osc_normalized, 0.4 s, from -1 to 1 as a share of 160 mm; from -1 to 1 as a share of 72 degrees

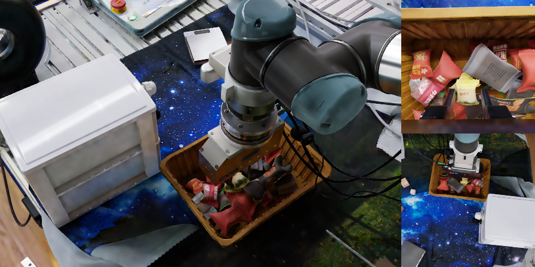R 391 78 48, 0 0 -100, -12 -99 0, 37. Camera 123 411 724, 46 -40 -79, -65 -76 1

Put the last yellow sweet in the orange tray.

[-0.012, 0.001, 0.259, 0.001, 0.002, 0.000, 0.25]
